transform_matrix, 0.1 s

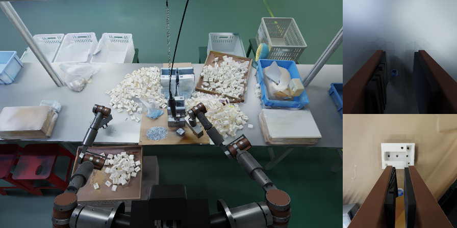R 576 -170 52, 12 -17 -98, -84 -54 -1, 6. L 670 496 15, 16 13 -98, 67 -74 1, 19. Camera -118 -21 1311, 56 1 -83, -1 -100 -2
right matrix: 0.530 -0.840 0.121 0.576 -0.823 -0.543 -0.167 -0.170 0.206 -0.011 -0.979 0.052; gripper: 0.006
left matrix: 0.727 0.669 0.155 0.670 0.657 -0.743 0.126 0.496 0.200 0.010 -0.980 0.015; gripper: 0.019

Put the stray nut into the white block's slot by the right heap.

right matrix: 0.537 -0.835 0.119 0.582 -0.820 -0.550 -0.160 -0.177 0.199 -0.012 -0.980 0.044; gripper: 0.002
left matrix: 0.727 0.669 0.155 0.670 0.657 -0.743 0.126 0.496 0.200 0.011 -0.980 0.015
